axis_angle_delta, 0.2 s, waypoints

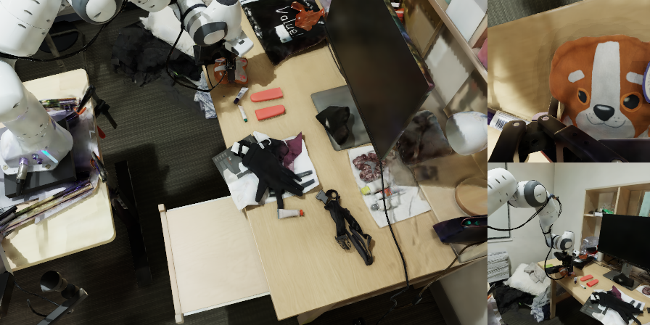R 649 161 18, 0 0 -100, 27 96 0, 87. Camera 400 -790 1202, 13 43 -89, 95 -31 -1

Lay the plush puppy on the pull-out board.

gripper: 6.7
